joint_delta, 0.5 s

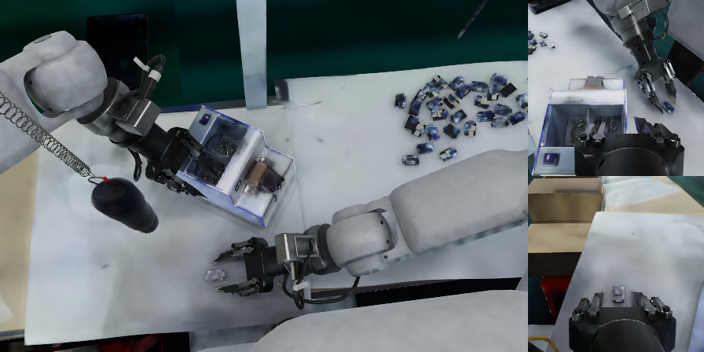R joints -149 -48 78 134 64 -10 7, 200 97 15, -3 77 -64, 100 3 0, 45. L joints 117 42 -76 -106 -54 -4 65, 340 90 124, -31 -48 -82, -83 55 0, 37. Camera 121 23 879, 28 -3 -96, -12 -99 0

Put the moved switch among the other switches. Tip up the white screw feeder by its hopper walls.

R501498502496502500494455 L504504500503498496502463
